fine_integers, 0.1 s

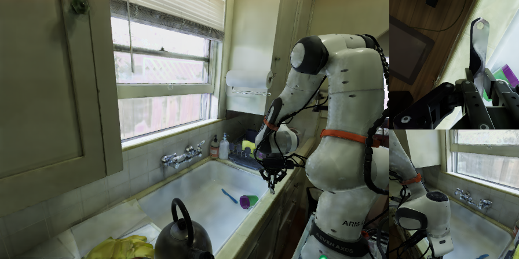R 282 -304 60, -7 0 -100, 90 43 -7, 19. Camera 13 621 609, 64 -72 -28, -74 -67 3
28187,-30362,6009,-16392,-26095,650,1946

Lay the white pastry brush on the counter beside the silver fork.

25589,-36667,7293,-18154,-25047,350,0
